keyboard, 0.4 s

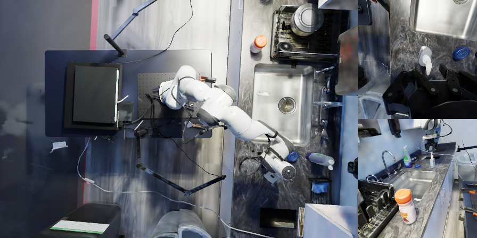R 465 1834 -245, -1 100 2, 100 1 7, 61. Camera 2157, -4 100 1, 100 4 0

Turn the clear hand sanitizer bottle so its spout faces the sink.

> f28 x40
